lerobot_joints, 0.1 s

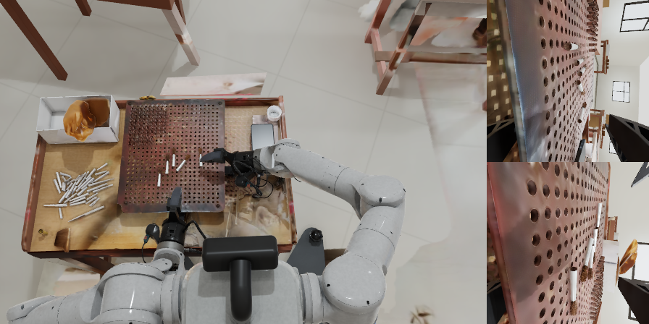R joints -32 -58 -8 -74 -40 -29 -12, 430 92 68, 8 92 -38, 4 38 93, 89. L joints 106 -29 -33 -124 -145 -53 -30, 318 182 74, 95 -7 -31, 30 -3 95, 89. Camera -49 -5 1299, 36 0 -93, -2 -100 0
{"right_j1.pos": -31.6, "right_j2.pos": -57.9, "right_j3.pos": -8.1, "right_j4.pos": -74.2, "right_j5.pos": -40.4, "right_j6.pos": -29.2, "right_j7.pos": -12.0, "right_grip.pos": 99, "left_j1.pos": 106.2, "left_j2.pos": -28.8, "left_j3.pos": -33.2, "left_j4.pos": -124.1, "left_j5.pos": -145.4, "left_j6.pos": -52.5, "left_j7.pos": -30.2, "left_grip.pos": 99}

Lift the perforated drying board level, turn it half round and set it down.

{"right_j1.pos": -32.1, "right_j2.pos": -58.4, "right_j3.pos": -7.9, "right_j4.pos": -72.9, "right_j5.pos": -41.7, "right_j6.pos": -29.3, "right_j7.pos": -14.8, "right_grip.pos": 100, "left_j1.pos": 107.0, "left_j2.pos": -29.8, "left_j3.pos": -35.1, "left_j4.pos": -123.6, "left_j5.pos": -144.4, "left_j6.pos": -51.8, "left_j7.pos": -28.7, "left_grip.pos": 100}
